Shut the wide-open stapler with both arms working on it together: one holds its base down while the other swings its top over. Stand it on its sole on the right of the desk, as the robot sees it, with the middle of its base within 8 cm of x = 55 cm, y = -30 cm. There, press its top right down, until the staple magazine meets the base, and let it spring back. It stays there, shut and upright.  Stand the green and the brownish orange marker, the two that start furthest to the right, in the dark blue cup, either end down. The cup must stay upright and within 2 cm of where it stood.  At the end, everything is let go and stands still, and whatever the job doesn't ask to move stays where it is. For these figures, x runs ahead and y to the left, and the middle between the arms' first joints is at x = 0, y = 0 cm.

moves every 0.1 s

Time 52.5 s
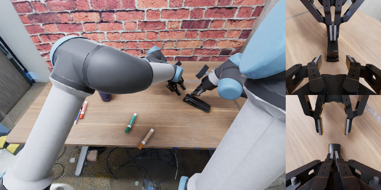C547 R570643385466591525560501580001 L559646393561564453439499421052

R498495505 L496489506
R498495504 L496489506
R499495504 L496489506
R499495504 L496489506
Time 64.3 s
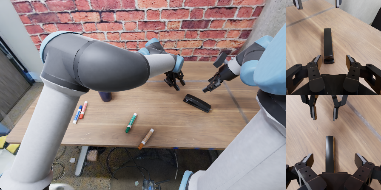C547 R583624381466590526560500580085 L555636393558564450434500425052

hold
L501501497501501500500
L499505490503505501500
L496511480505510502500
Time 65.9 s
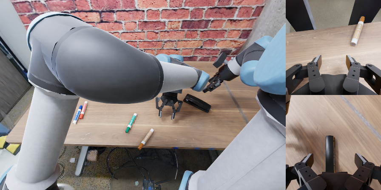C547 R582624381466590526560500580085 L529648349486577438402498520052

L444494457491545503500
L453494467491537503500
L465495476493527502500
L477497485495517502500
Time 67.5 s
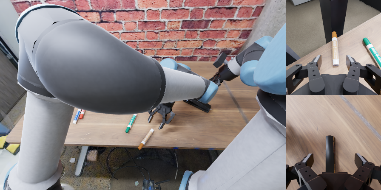C547 R582624381466590526560500580085 L513646337457570444420500560052

L497505498500499500486
L494509496500498500486
L493510495500498500486
L491513494500497500490
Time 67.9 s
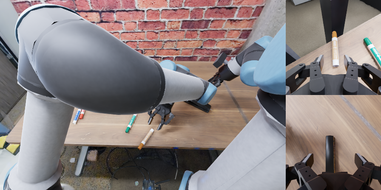C547 R582624381466590526560500580085 L512648336458570443420500560040

L490515494500497500495
L491513495500497500500
L491514495
L491515495
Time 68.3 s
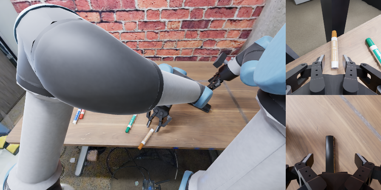C547 R582624381466590526560500580085 L510651334459571442419500558038

L493514496
L494514497
L496512498
L497510499
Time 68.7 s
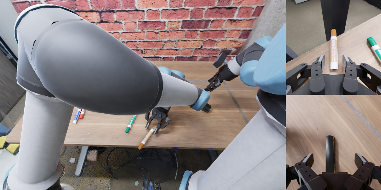C547 R582624381466590526560500580085 L509654333459571442418500558038

L498508500
L498506500
L498504500500499500462
L498503500500499500462
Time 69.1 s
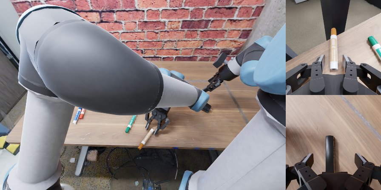C547 R582624381466590526560500580085 L509655333459571442418500558038

L498503500500499500462
L499502500
L499501500500500500472
L500500500500500500484
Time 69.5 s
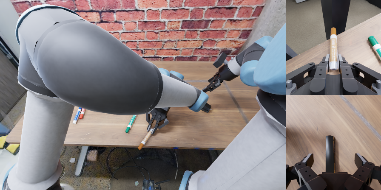C547 R582624381466590526560500580085 L509655333460571442418500557016

L497490503501501499484
L495481505502502497484
L488472513507504491490
L482465520511506486490
L473462529515507482490
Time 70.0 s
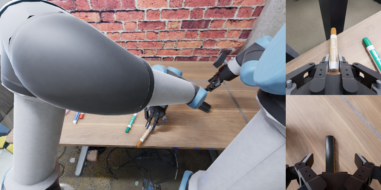C547 R582624381466590526560500580085 L507651335462574445419501559016

L466460536518508479490
L460458543519509477490
L456457547520509477490
L452454551520510476490
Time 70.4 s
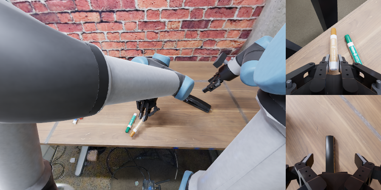C547 R582624381466590526560500580085 L499643344473587459424506564016

L449452554520510476490
L447450556520510476490
L459461543516507482490
L458460544516507482490
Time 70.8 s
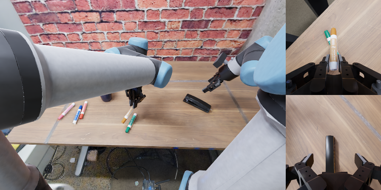C547 R582624381466590526560500580085 L487632356488596475430510571016

L456459545516507482490
L452455550518508480490
L448452553519509479490
L447450555520509478490
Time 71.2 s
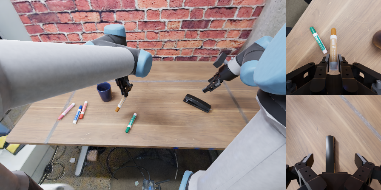C547 R582624381466590526560500580085 L475622369504599490437511577016

L459460542516507483490
L460460542516507482490
L460459542516507482490
L459457545518508480490
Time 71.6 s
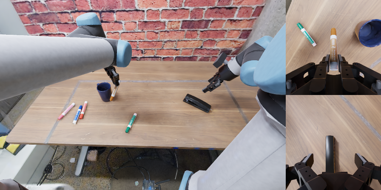C547 R582624381466590526560500580085 L465614378518598501442510581016

L457455547519509478490
L458457545520509477490
L460459543520509477490
L465463539521509477490
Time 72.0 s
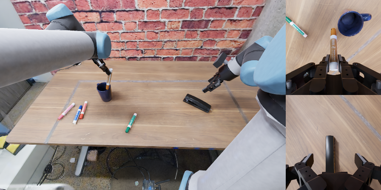C547 R582624381466590526560500580085 L454604390538591515451507587016

L468467535521509477490
L477475526516507483490
L485483517511505488490
L492489510507503493490
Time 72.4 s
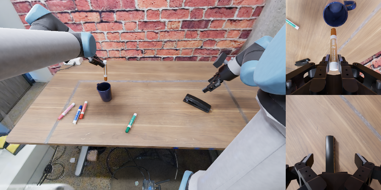C547 R582624381466590526560500580085 L448598396553582524456502590016

L496493505504502497490
L498495503
L499497502
L500498502
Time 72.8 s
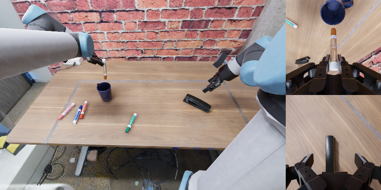C547 R582624381466590526560500580085 L447597397555580525457500591016

L500498501
hold
hold
hold
